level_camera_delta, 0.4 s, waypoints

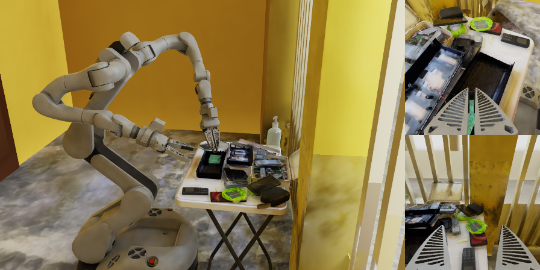R -56 647 1526, 92 38 -8, -9 1 -100, 119. L 65 744 1833, 19 86 -48, -94 2 -34, 11. Camera 843, 0 34 94, 100 0 0

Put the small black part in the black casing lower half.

L485536440497519500496
